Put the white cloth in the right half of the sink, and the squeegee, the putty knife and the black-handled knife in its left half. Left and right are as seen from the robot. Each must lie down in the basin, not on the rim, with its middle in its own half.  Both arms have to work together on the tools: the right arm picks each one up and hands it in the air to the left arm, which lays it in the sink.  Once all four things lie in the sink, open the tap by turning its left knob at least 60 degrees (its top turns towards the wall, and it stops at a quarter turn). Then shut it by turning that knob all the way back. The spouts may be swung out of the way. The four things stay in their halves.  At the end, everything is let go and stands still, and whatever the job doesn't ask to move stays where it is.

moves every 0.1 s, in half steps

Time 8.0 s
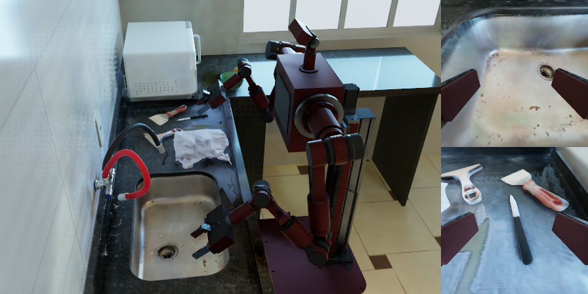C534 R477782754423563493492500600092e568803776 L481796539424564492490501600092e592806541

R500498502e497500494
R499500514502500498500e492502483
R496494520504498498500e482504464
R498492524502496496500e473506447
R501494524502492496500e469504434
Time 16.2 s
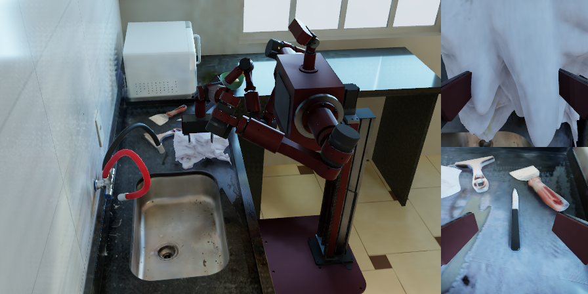C534 R482781758428566478472500596092e553801743 L483785683497596527599500511092e510687594

L500534498
L500520498
L500510500498500500460
L500502500498502500460
L502502498498502500460
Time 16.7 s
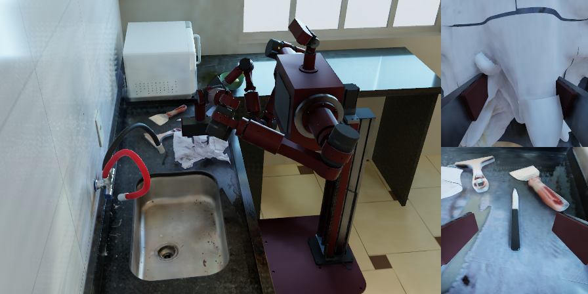C534 R482781758428566478472500596092e553801743 L482787685497596528599500511051e510690595

L501504494498502502460
L503510488496500500460
L500500500500500500500
L500500500500500500511
L501508492498500500512
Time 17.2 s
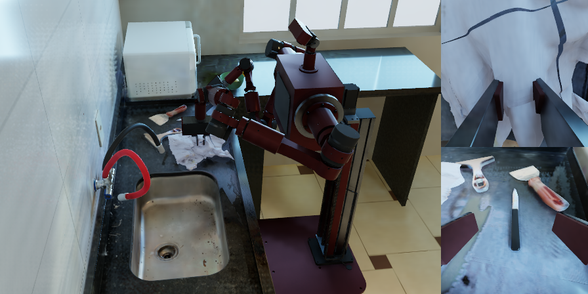C534 R482781758428566478472500596092e553801743 L483786684497596528599500510022e510689595

L500504496
hold
hold
hold
hold
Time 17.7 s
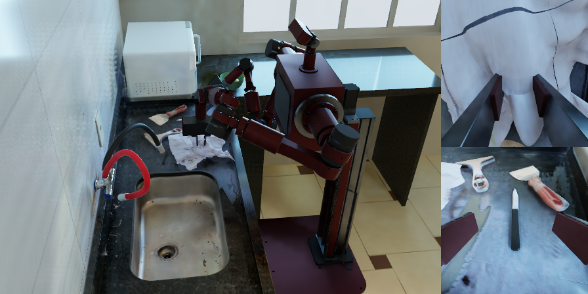C534 R482781758428566478472500596092e553801743 L483787684497596528600500510027e510689595

hold
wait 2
L500500500500500500473
L500500500500500500473
L500500500500500500486
L500500500500500500486
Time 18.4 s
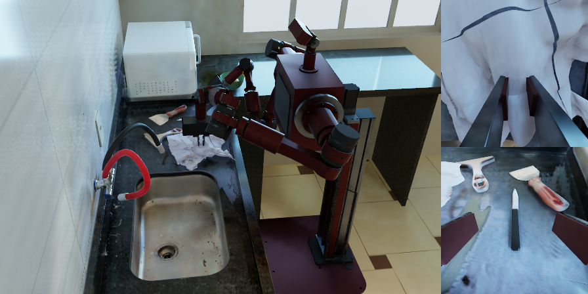C534 R482781758428566478472500596092e553801743 L483787684497596528600500510015e510689595

L498500500500500500486
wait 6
L500486498
L501470494
L499440488
L498416482
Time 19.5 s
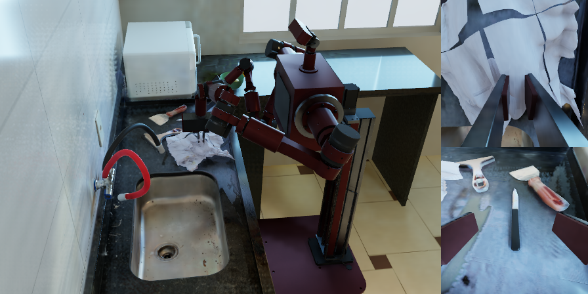C534 R482781758428566478472500596092e553801743 L483778682497596527600500509013e510684591

L497412470
L498418460500500500489
L496434441500500500492
L496448425500500502492
L492466407500500502492
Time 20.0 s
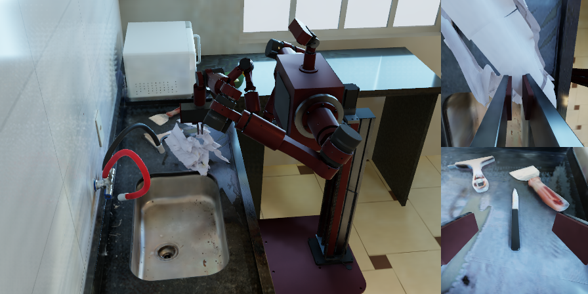C534 R482781758428566478472500596092e553801743 L483761666498596527600500510009e511671575

L491482389
L489492376
L491498372
L489504372
L487508376
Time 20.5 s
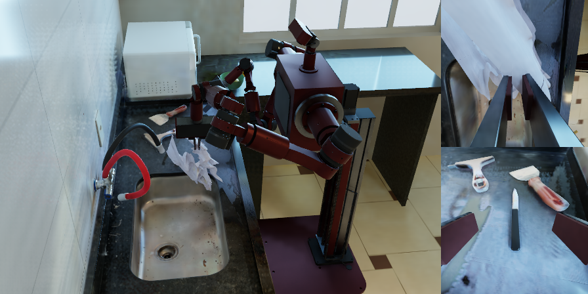C534 R482781758428566478472500596092e553801743 L481760634497596527600500509009e511668546

L477522389
L468534398
L461554411
L454566423
L460578442
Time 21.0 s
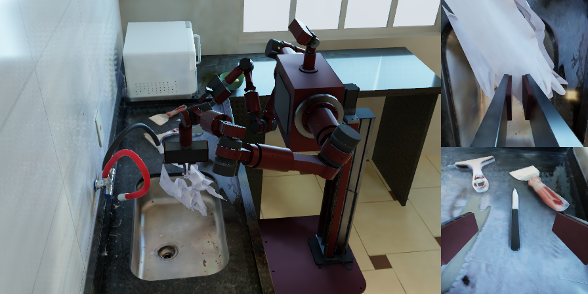C534 R482781758428566478472500596092e553801743 L471773609497596527600501510009e512678527

L466586458
L476594479
L486600497
L492600503
L495600506
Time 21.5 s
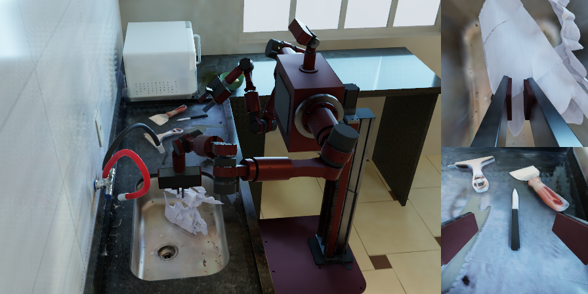C534 R482781758428566478472500596092e553801743 L465798606496596527599501511009e508693527

L497588506
L499578506
L499562506
L499550506
L500534504
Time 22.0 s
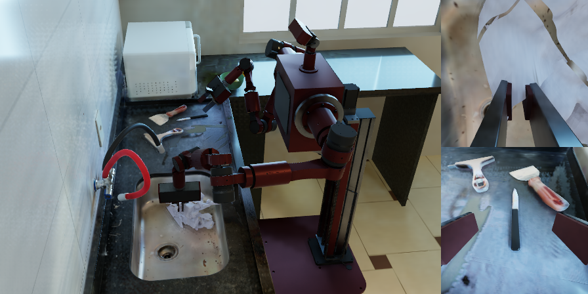C534 R482781758428566478472500596092e553801743 L464815607496596527599501510009e505704531

L502520504
L502510502500500498540
L502506500500500498540
L502504500500500500522
L506502501
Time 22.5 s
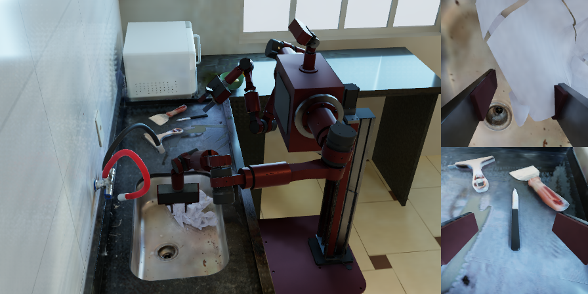C534 R482781758428566478472500596092e553801743 L463816607495596527599502510048e505706532

L504502500
hold
hold
hold
hold
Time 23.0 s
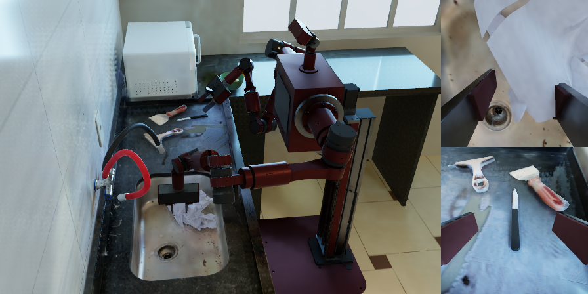C534 R482781758428566478472500596092e553801743 L463816607496596527599502510049e505706532

hold
hold
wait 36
R500504500
R500506500
R502514500502500500480
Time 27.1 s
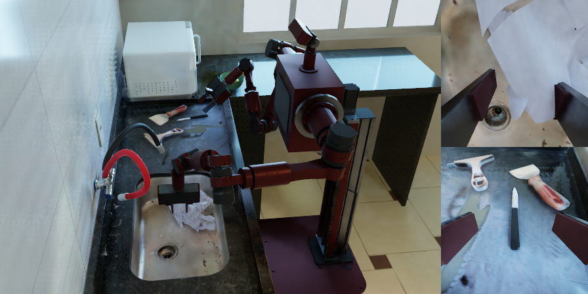C534 R482782758428566479472500596085e555802742 L463817607496596527599501510049e505706532

R502522500502500500480
R502526500500500500479
R502528500498500500483
R504528500500500500479
R504528500500500500483e541504494
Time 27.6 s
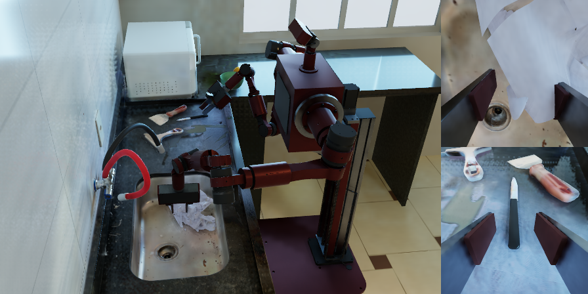C534 R482789759428566479472499596045e565803738 L463817607496596527599501510049e505706532

R502530500500500498494e539504496
R502530500
R500522500
R500516500
R500506500500500500460
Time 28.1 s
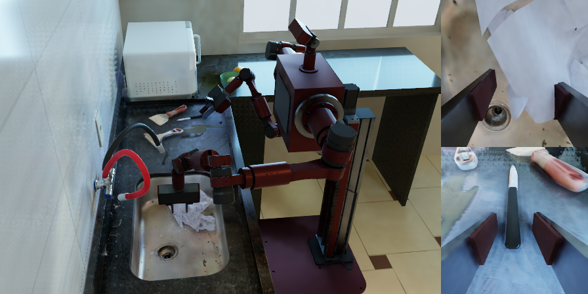C534 R482794759428566479472500596042e572803736 L463817607496596527599501510049e505706532

R500502500500500500460
R500500500500500500483
R500500500500500500484
R500500500500500500484
R500500500500500500484
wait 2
R502486500 L500482500
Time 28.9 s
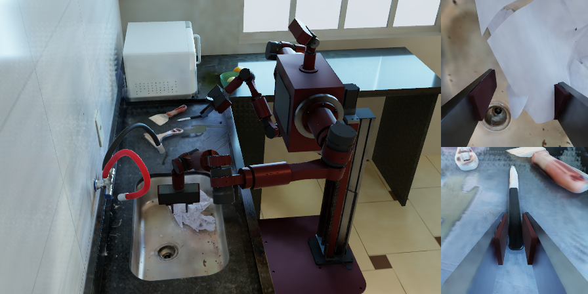C534 R482794758428566479472500596016e571803736 L464816607496596527599501510049e505705532

R500470500 L502464500
R501452490500498500490 L506430505500502500500
R502440480500496502490 L509404511500506500500
R505454452500490502490 L521390526502516500500
R508470426500484502490 L532386542502522500500
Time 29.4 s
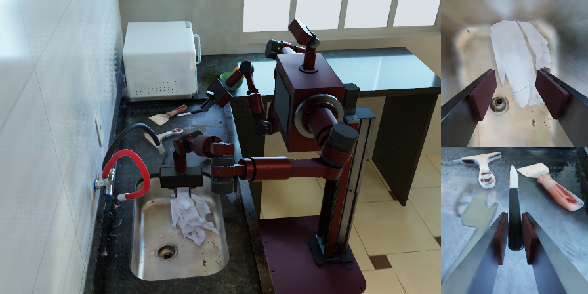C534 R483783751429566475467500594016e560802739 L468795611500596527600500502049e506693531

R510482407498482502490 L538394558502528500500
R511490395498480502490 L541402571502534500500
R513492391498478502490e531496455 L537420586502536500500
R515492391500478502490e532496459 L534432598502536500500
R515494393500480502490 L533450612502540498500
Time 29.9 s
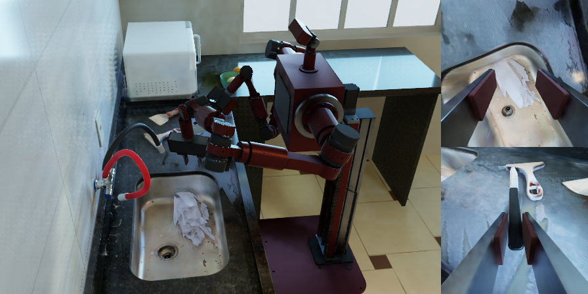C534 R487780726434565462450500587016e564801728 L478774630508596528596500474049e506684542

R514492389498478502490 L530466622502544498500
R513492391498478502490 L525478627504542500500
R513494393498480502490 L523484625504540500500
R515494393498480502490 L519490592502530498500
R515492391498478502490 L514494560500518498500
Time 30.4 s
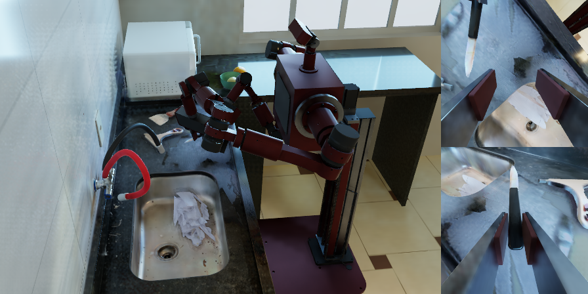C534 R491778693442562447433501574016e572797715 L484767662519595525579500439049e505688573

R515492397500480502490 L507498527500508500500
R514494401500480502490 L503500508
R509494429498486502490
R507496456498492502490
R502500480
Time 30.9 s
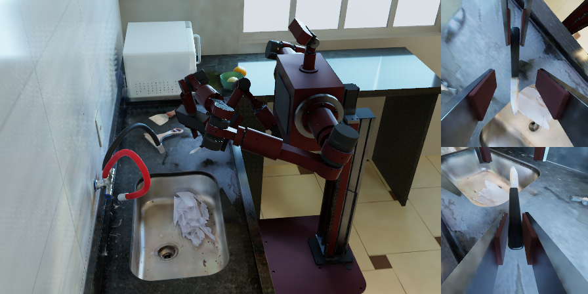C534 R493777674449561440424500565016e576795708 L485767664519595525578500438049e505689576

R500500496
hold
hold
L506516505
L511532509
L513544511
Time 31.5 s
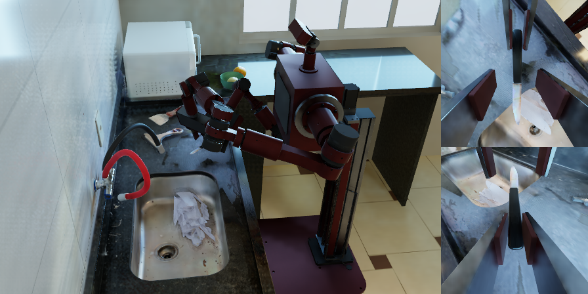C534 R493777674449561439424500565016e576795708 L486771665519595526578501438049e505691577

L513550511
L509540509
L505526507
L504512504498500500460
L502502500498500500460
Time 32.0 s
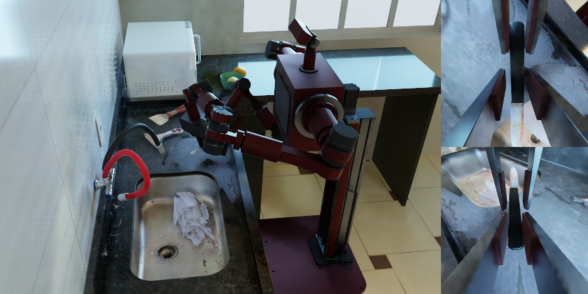C534 R493777674449561439424500565016e576795708 L488778667519595525578501437020e504695579

L500500500500500500475
L500500500500500500485
L500500500500500500486
L500500500500500500486
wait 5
R500500500500500500520
R500500500500500500520
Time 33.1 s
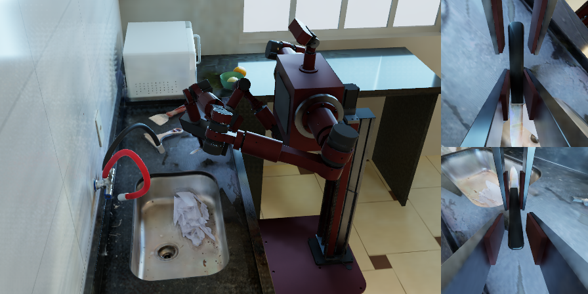C534 R493777674449561440424500565031e577795708 L488778667519595525578500437015e504695578

R500500500500500500508
hold
R512498517 L498500480500498500490
R527496535 L498502462502494500490
R513500554500504500500 L492502421502486500490
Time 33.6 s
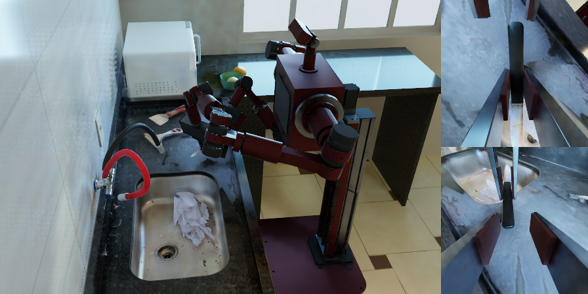C534 R496776677448561439424500565036e577795709 L489779664519595526579500439015e504694575

R493502566500508500500 L488500384502478500490
R452506571500512502509 L486500366502476500490
R418510574498516504509 L486500362502476500490
R404512576498520504509 L484500362504476498490
R402512576498520504507 L486500360504476498490
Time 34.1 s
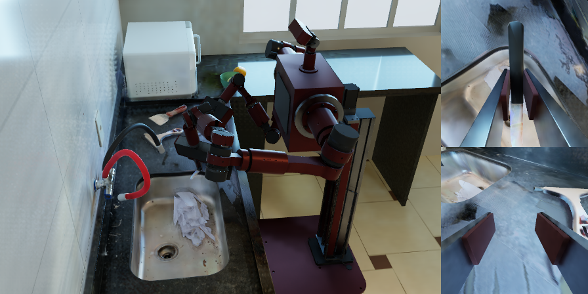C534 R479779698439559447434500575050e566798718 L486780626514594531591501459015e507690535

R402512576498518502509 L486504360502474500490
R402512576498518502508 L486506362502476500490
R404510570498518504509 L486514366502478500490
R408512569498518504507 L485524370502478500490
R437510550498512502500 L485536374502478498490
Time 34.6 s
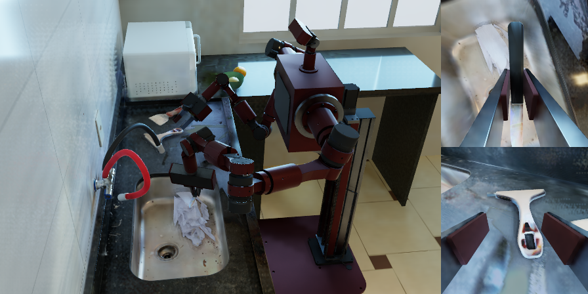C534 R454782717430556456447501585065e554798724 L482784590506594535598501479015e520693504

R463504530500508502500 L485546376502480498490
R482502514 L486560382502482500490
R496500504 L484568384502482500490
L484578398502486498490
L483586408502488498490
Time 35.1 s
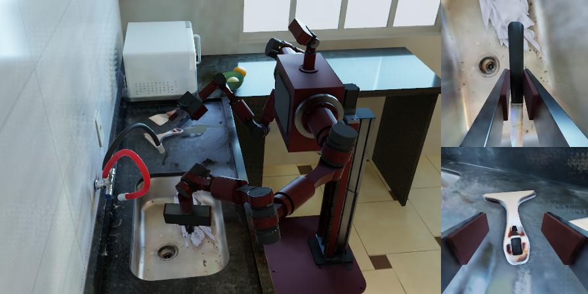C534 R451782720428555458450500586065e552798725 L477801560501593537600501493015e532705488

L481594428500490498490
L482598444500492498490
L484600464
L482598478
L491574491500500500505
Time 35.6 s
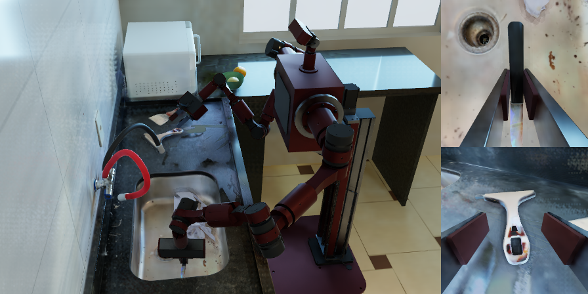C534 R451782720428555458450500586065e552798725 L472827548500593537600501498015e532718489

L500554500
L502534500
L500520500
L500508500500500500514
L502502500500500500512
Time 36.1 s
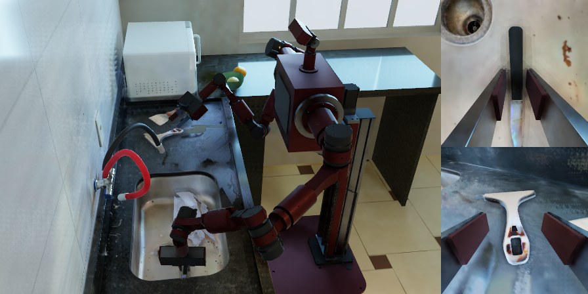C534 R451782720428555458450500586065e552798725 L472834548500593537600500498026e530723491

hold
hold
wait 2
R500512500
R502522500
R502536502500498498500
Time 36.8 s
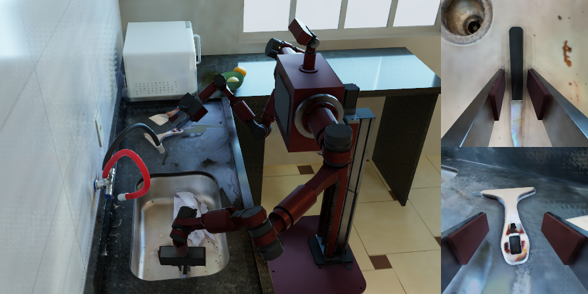C534 R450786720428556458449500586065e554798726 L472834548500593537600500498027e530723491

R502546502
R502540502
R502530500
R502520498
R500512500
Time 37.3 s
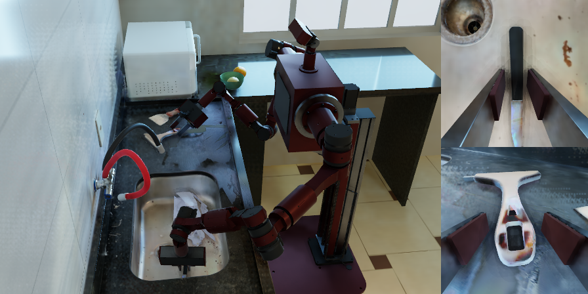C534 R451794721429556458449500586065e560800726 L472834548500593537600500498027e530723491

R500504500500498500460
R500500500500498502460
R500500500500500502460
R500500500500500500460
R500500500500500500460
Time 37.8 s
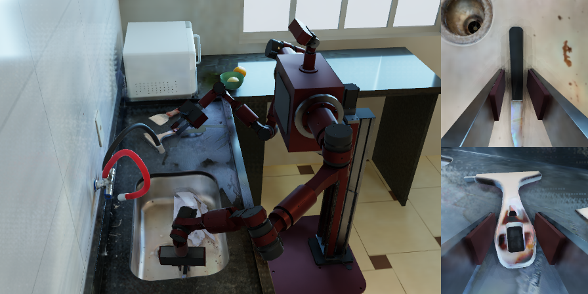C534 R450794720428555457448499586045e560800726 L472834548500593537600500498027e530722491

hold
R500490500 L500474502
R500480500 L500450504
R502462498 L505420529500504500500
R505448494 L514398556500508500500
R516452482500496500490 L519392570500512502500
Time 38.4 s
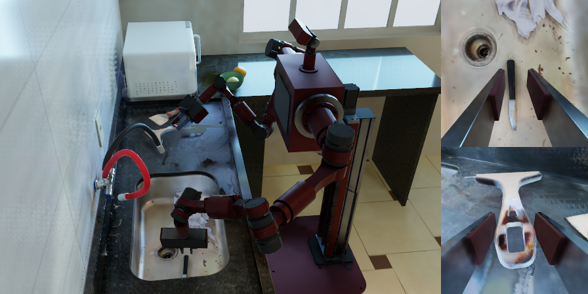C534 R451787720429555457449500586045e556799726 L474818554502593537600500496027e531714489

R527462469500494500490 L518392580500512502500
R541476454500492500490 L517394588500514502500
R550486443500488500490 L519400592500514500500
R557490438500488500490 L518408598500514500500
R559492434500488500490 L516412600500516502500
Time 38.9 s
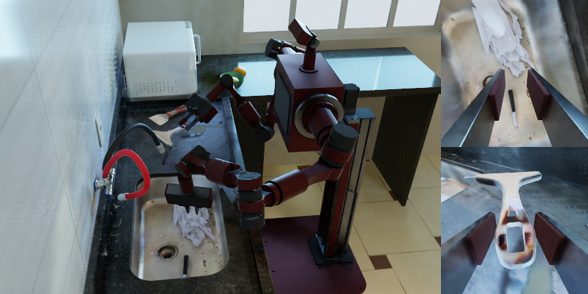C534 R462780708432555452441499581045e559798721 L479791578506593537599500484027e524697497

R559494432500486500490 L513424608500518500500
R559494434498488500490 L510434614500518500500
R559492434498488500490 L512448620500520500513
R559492434500488500490 L509458624500522500513
R561494434500488500490 L504470631500524500514
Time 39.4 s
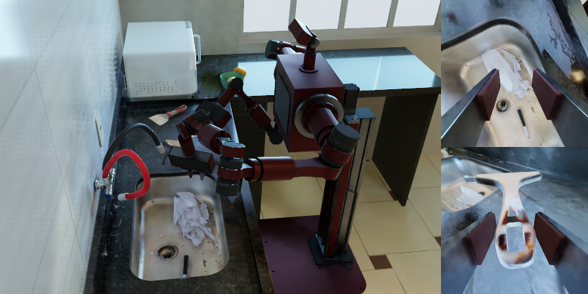C534 R480778688439555443431500573045e573797713 L482774613513593535593500465044e512687522

R561494434500488500490 L504480635500526500511
R554494441500488500490 L502484637500526500513
R548494447500490500490 L502486639500526500511
R532496465500494500490 L504488635498524500514
R520498480500496500490 L503488627498522500512
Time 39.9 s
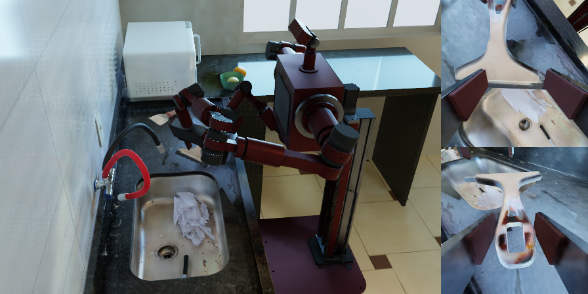C534 R493777675445556438425500566045e584795708 L482769649520593531583500444072e504688557

R509498491 L502490593500516500505
L504496561500510500500
L501498526
L503500506
hold
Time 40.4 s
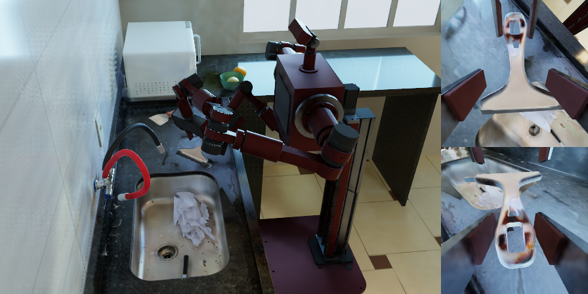C534 R493777674445556438425500566045e584794708 L483768660523593529579500438076e504690572

hold
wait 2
L504508504
L507516507500496500500
L513530511500494500500
L518542516502492500500
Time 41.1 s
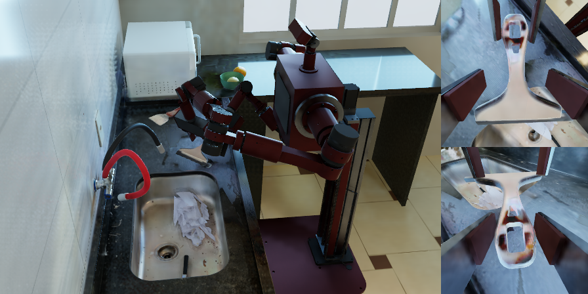C534 R493777674445556438425500566045e584794708 L485771662522593530580501439076e504691572

L516542516
L513538513
L507526509
L503518506
L502508504500498500460
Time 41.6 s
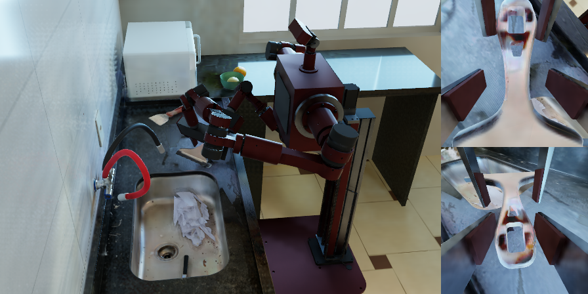C534 R493777674445556438425500566045e584794708 L487779665521592532581501442076e503695572

L502502500500498500460
L500500500500500500460
L500500500500500500460
L500500500498500500460
L500500500500500500460
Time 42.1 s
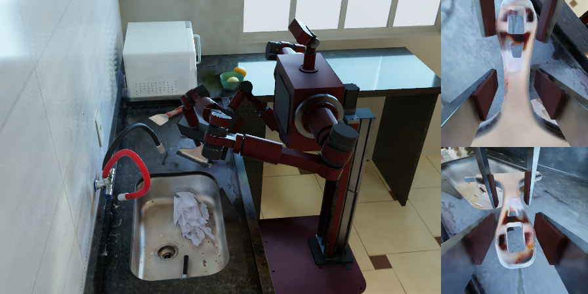C534 R493777674445556438425500566045e584794708 L487780665521593531582501442046e503695573

hold
hold
hold
hold
R500500500500500500520
R500500500500500500520
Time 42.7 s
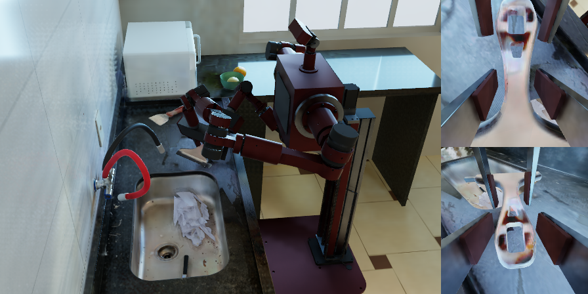C534 R493777674445556438425500566058e584794708 L487780665521593532582501443046e503695572

R500500500500500500512
hold
R514498518 L498500482500498500490
R527496535 L498500464500494500490
R516500562500508498500 L494500425500486500490
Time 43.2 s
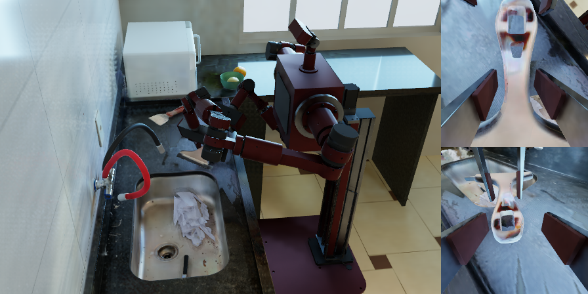C534 R496776679444555438426500567065e584795710 L488780659521592532584500445046e503694566

R501500583500516498500 L489500390500480502490
R468504597500526500488 L489500374500480502490
R439508602500536500488 L488498368500478500490
R431508607500540500488 L486498368500476500490
R429506607500538500490 L490498366500476500490
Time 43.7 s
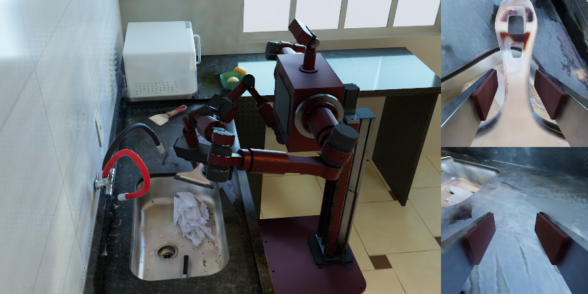C534 R484777706429556456448501585047e579797715 L485780626513593535593500463046e507688533

R427508607500538500488 L488502366500476500490
R429508607502540500490 L486504368500478500490
R431508607502540498489 L483512372500478500490
R429508607500538498491 L483520376500480500490
R427506607500538500488 L483530378500482500490
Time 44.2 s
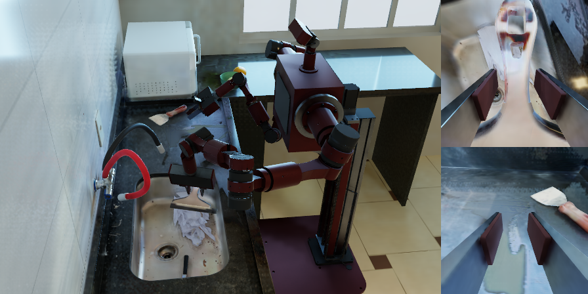C534 R464780735419557486483501599027e566798717 L481783591506593537598501482046e520690505

R429504607500538500490 L480538379502482500490
R431506603500538500489 L478546383502484500490
R434506598500536500491 L478554385500484500490
R453502569502526500495 L475562391500486500490
R471500543502516500500 L473568397500488498490
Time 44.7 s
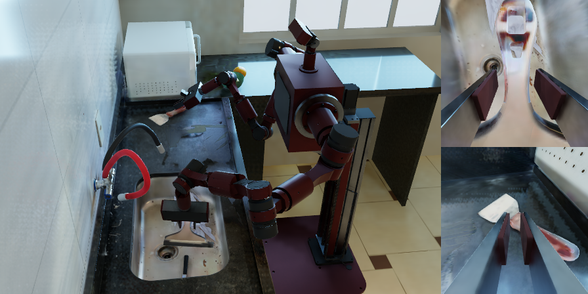C534 R449782759419557510513500599012e553795718 L475795563501593538600502494046e531699489

R486502519500506500500 L467574410500490498490
R498500504 L462580424500492500490
L458586443500494500490
L454588457498496498490
L459584474
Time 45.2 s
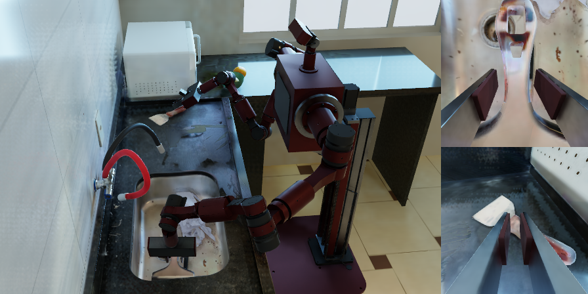C534 R448782761419557513515500599011e552795719 L464818543499593537600501501046e529713491

L461580486
L480564496502500500505
L492548499
L498530500
L500518502
